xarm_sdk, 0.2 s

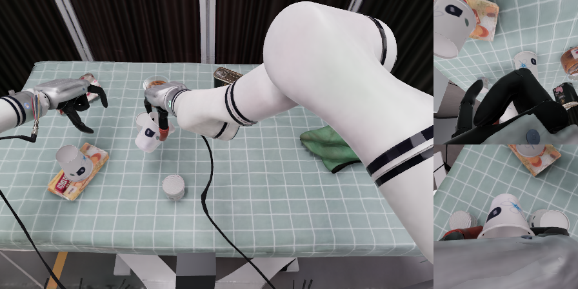R 450 124 137, -30 37 -88, 87 48 -10, 61, tips -17 90 126, -27 140 144, -26 81 86, -46 82 82, -62 81 71. L 472 279 136, -10 -55 -83, 98 -18 0, 75, tips 10 84 132, 23 146 147, 27 81 88, 40 86 67, 56 85 55. Camera 20 -17 707, 56 0 -83, 3 -100 2
right.set_servo_cartesian([449.6, 124.1, 136.7, -173.4, -27.8, 115.6])
right.set_gripper_position(533)
right.move_thumb(-17.1, 90.1, 126.3)
right.move_index(-26.8, 140.2, 144.3)
right.move_middle(-25.6, 81.3, 86.2)
right.move_ring(-45.7, 82.1, 82.0)
right.move_little(-61.6, 81.3, 70.8)
left.set_servo_cartesian([471.8, 279.0, 136.1, 180.0, 33.9, 79.6])
left.set_gripper_position(664)
left.move_thumb(9.7, 84.0, 132.3)
left.move_index(22.8, 145.9, 146.7)
left.move_middle(26.9, 81.1, 87.8)
left.move_ring(39.6, 85.5, 67.1)
left.move_little(55.5, 85.2, 54.5)

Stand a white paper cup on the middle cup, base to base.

right.set_servo_cartesian([456.3, 129.8, 152.8, -177.2, -20.7, 123.2])
right.set_gripper_position(500)
right.move_thumb(-17.2, 89.7, 126.7)
right.move_index(-26.7, 140.7, 144.3)
left.set_servo_cartesian([460.6, 291.5, 138.4, 179.8, 32.1, 79.9])
left.set_gripper_position(725)
left.move_thumb(9.6, 84.7, 131.7)
left.move_index(22.8, 145.8, 146.7)
